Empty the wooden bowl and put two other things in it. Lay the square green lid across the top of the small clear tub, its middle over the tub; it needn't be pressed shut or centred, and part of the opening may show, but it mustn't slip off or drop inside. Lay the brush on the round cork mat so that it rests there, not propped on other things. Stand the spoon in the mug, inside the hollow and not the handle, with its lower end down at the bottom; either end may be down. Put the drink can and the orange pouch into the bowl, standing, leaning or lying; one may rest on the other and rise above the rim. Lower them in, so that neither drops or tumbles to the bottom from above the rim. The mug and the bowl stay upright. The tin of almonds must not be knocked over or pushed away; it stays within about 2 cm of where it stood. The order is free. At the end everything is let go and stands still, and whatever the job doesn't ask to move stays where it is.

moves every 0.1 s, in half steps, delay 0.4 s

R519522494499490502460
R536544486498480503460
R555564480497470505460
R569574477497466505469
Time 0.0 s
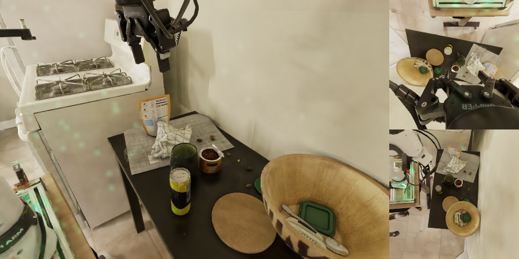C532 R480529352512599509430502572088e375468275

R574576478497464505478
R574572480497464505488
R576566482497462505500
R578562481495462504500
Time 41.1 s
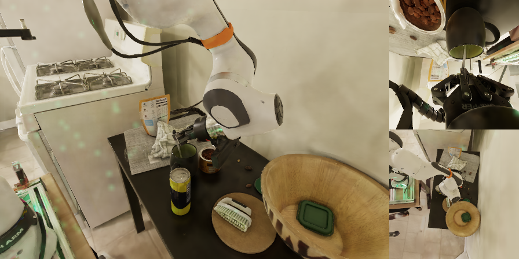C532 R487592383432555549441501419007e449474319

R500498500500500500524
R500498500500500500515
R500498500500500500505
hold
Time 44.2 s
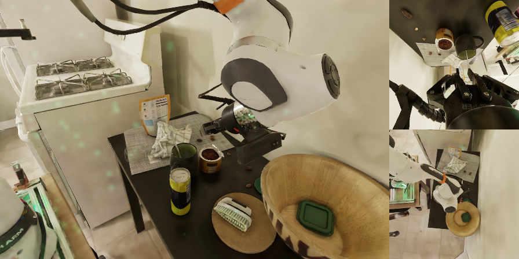C532 R513579370456568559416493446032e443469312

R574508456480520501500
R579514455480520501500
R593518450478522500500
R578520457482516502500
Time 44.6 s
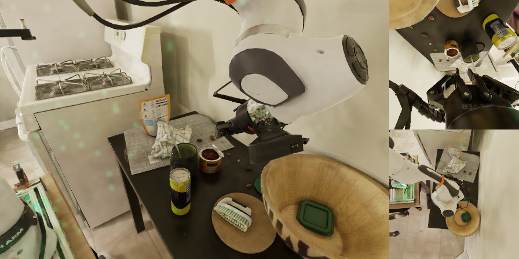C532 R524577364467574559409491459032e442468311

R582522454482518502500
R589522452480522501500
R599522447477526501500
R577522458482518502500
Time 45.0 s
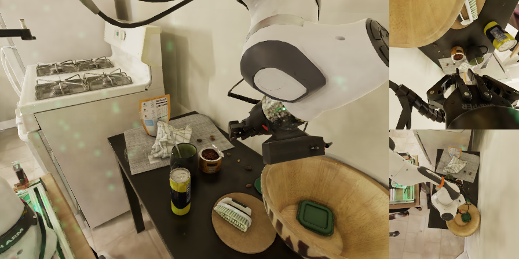C532 R534576358475578557405491470032e444469311

R578524457480520501500
R585530454477524501500
R593532450476528500500
R597538447474532499500
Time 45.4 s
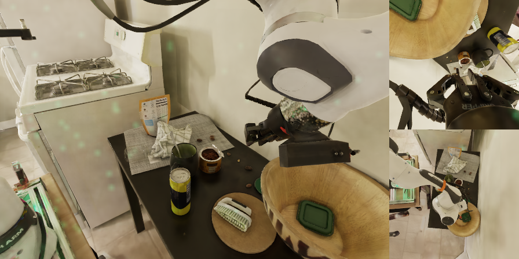C532 R545576353482582554402491482032e447471311

R599544447471534500500
R584544456474528499500
R580552461471532500500
R580560461470538498500
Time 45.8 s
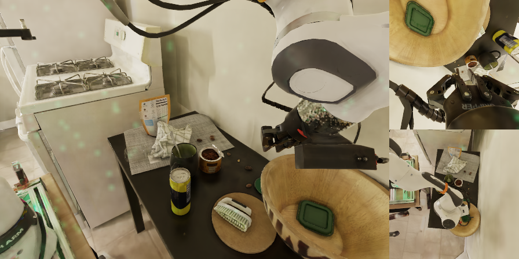C532 R555577347490586550400491495032e451474311

R575572462466542496500
R568582464465544498500
R558596469466544496500
R548600472468540497500
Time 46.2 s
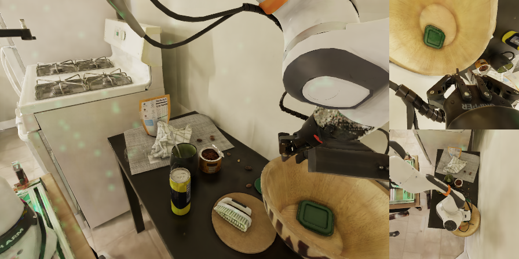C532 R566581341500590543401494513032e455477313

R539596476472534498500
R529586479477526499500
R525572478481520499500
R521560480483514500500
